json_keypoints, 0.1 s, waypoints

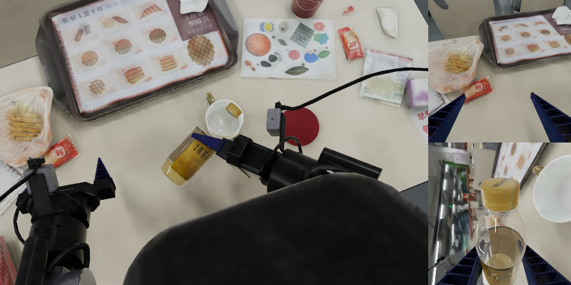R 304 -36 128, 73 61 -32, -20 -27 -94, 54. L 339 217 113, 80 -13 -58, -15 -99 1, 103. Camera 145 -5 885, 19 -7 -98, -33 -95 0
{"right": {"points": [216.9, -108.3, 167.1, 311.4, -25.6, 163.5, 296.7, -45.4, 93.3]}, "left": {"points": [242.6, 232.6, 182.7, 329.8, 156.4, 113.3, 348.6, 278.4, 112.7]}}

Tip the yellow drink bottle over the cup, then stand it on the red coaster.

{"right": {"points": [231.5, -103.2, 153.8, 325.6, -22.4, 149.2, 304.1, -25.4, 90.0]}}
